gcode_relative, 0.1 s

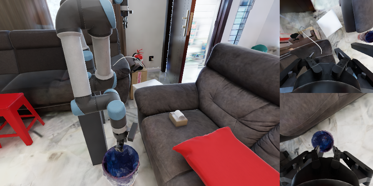R 185 -599 548, 6 11 -99, -50 -86 -13, 50. L 411 440 999, 0 0 -100, -33 -94 0, 85. Camera 141 -1109 1204, 22 82 -53, 96 -26 0

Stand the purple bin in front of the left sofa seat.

T1 G91 G1 X0.6 Y0.4 Z1.3 A0.0 B0.0 C0.0 S50.3
T2 G91 G1 X0.0 Y0.0 Z0.0 A0.0 B0.0 C0.0 S85.0
